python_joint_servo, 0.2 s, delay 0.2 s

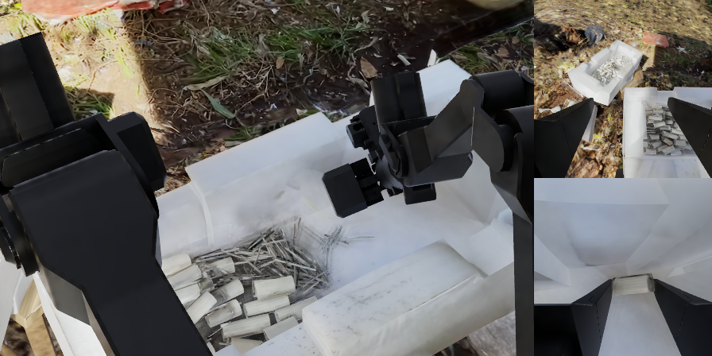R joints -18 121 59 10 8 -13, 442 -320 42, 54 -33 -77, -22 -94 25, 41. L joints 0 69 75 -45 0 -1, 350 154 364, 77 1 -64, 2 -100 1, 86. Camera -127 209 850, 59 -35 -73, -51 -86 0
right.servo_j([-0.314, 2.107, 1.035, 0.174, 0.144, -0.220])
right.gripper.move(0.041)
left.servo_j([0.007, 1.212, 1.303, -0.782, -0.001, -0.010])
left.gripper.move(0.086)

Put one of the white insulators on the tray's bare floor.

right.servo_j([-0.349, 2.123, 1.042, 0.193, 0.144, -0.242])
right.gripper.move(0.031)
